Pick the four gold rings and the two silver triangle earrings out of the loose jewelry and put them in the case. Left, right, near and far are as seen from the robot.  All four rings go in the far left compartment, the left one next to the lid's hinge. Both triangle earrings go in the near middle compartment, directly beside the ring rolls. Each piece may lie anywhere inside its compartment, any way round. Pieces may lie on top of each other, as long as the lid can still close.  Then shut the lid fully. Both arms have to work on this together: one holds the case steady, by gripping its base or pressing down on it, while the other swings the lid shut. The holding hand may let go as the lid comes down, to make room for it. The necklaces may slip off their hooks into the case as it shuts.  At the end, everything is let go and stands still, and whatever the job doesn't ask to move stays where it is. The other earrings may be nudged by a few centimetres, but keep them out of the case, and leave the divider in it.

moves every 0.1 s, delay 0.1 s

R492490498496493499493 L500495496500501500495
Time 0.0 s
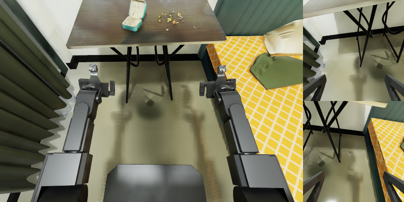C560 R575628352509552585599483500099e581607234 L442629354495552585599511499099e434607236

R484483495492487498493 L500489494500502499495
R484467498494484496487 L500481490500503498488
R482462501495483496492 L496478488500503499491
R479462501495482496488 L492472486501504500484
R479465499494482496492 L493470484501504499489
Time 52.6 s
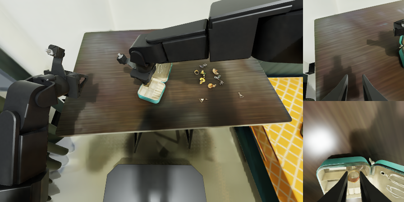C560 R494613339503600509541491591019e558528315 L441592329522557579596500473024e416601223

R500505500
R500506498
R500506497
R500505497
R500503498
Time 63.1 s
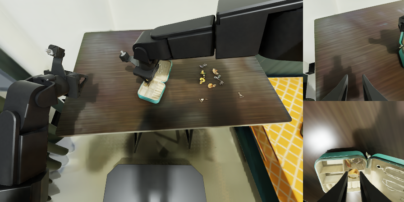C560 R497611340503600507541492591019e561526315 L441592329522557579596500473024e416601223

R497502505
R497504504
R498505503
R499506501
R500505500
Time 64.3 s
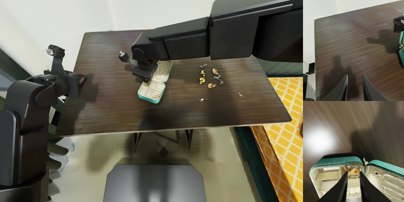C560 R495613342503600508541491591019e559527315 L441592329522557579596500473024e416601223

R501506499
R501506499
R501505499
R500503499
hold
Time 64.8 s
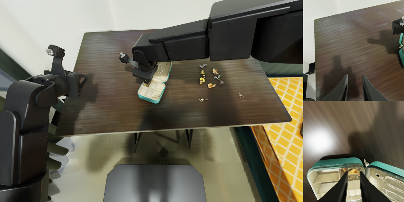C560 R496614342503600509541491591019e559528315 L441592329522557579596500473024e416601223

hold
hold
R500501499500499500514
R500500500500499500504
hold
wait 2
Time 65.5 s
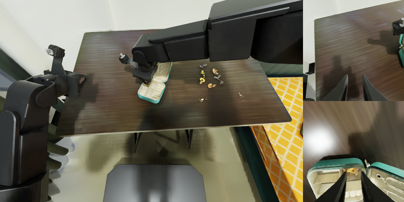C560 R496615341503600509540491591023e559528315 L441592329522557579596500473024e416601223

hold
hold
R500493500
R500486501
R510478496500497500500
R520469493500495501500
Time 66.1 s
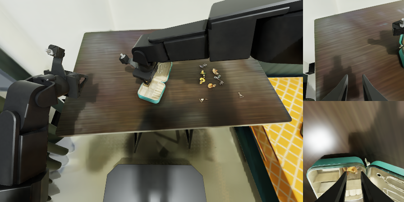C560 R496614341504600508539491592023e560527315 L441592329522557579596500473024e416601223

R532474490499494501513
R537484488499494502513
R535490483499493502509
R521492488500495501500
R522493490500495500500
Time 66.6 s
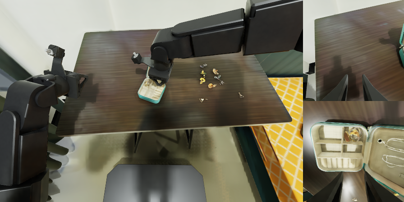C560 R510607335502600506531494595036e575521313 L441592329522557579596500473024e416601223

R527494489500493500500
R539494487499493500500
R529495494500497500500
R525495494500496501500e528499490
R526496490500492501500e530501488
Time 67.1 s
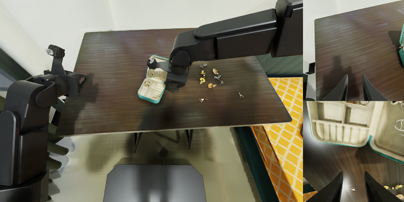C560 R523607330502600504522495597036e587519309 L441592329522557579596500473024e416601223

R537498488499494502500
R525500491
R522502490498497501500
R525504488498493501500
R537506488498494500500
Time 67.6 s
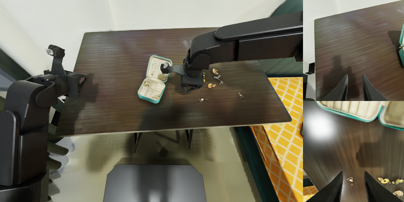C560 R535608327500600503511497599036e598519305 L441592329522557579596500473024e416601223

R529503493e526505485
R519506494500497500500e519509488
R511510493499496503500
R514511492498497502500
R517509497
